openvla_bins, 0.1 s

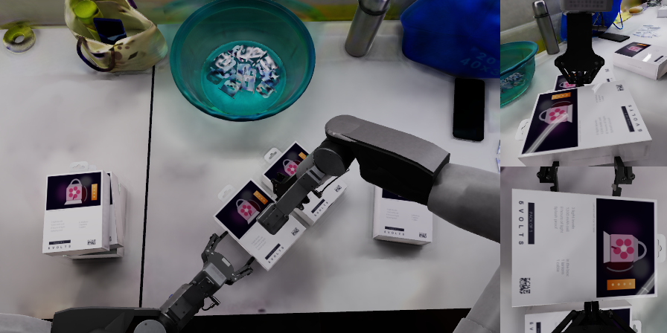R 64 73 962, -32 38 86, -71 -71 5, 0. L -30 176 944, 58 -52 63, 71 70 -8, 70. Camera 1021, 0 -32 -95

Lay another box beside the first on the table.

128 129 132 128 128 128 0 128 129 131 128 128 128 255
